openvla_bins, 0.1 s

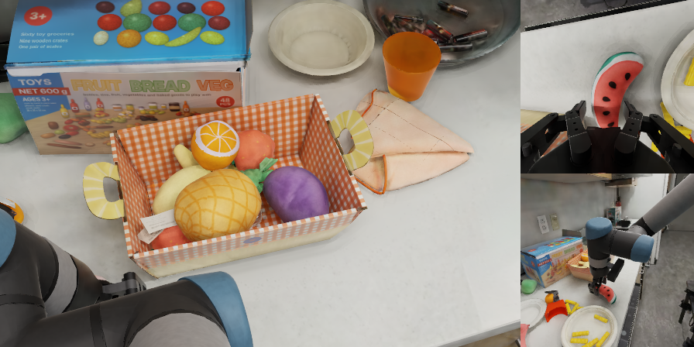R -173 159 783, 18 37 91, -96 26 9, 59. Camera 775, 0 -57 -82

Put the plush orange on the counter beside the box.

128 126 124 128 128 128 179
